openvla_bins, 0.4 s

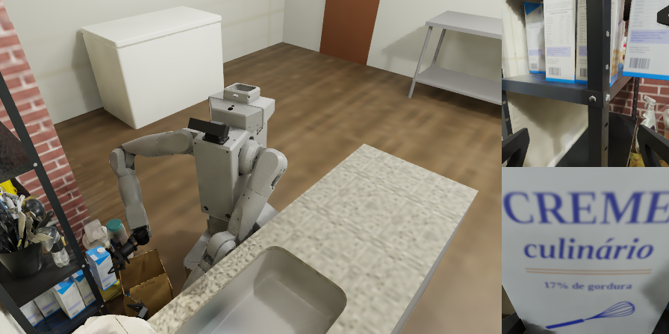R -658 453 1540, -61 54 -58, -79 -37 49, 70. L -552 645 1480, -94 -33 9, 28 -57 77, 89. Base. Camera 1402, 0 -80 -61

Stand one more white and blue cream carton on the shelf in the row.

115 133 117 125 128 130 113 128 128 128 128 128 128 252 128 128 128
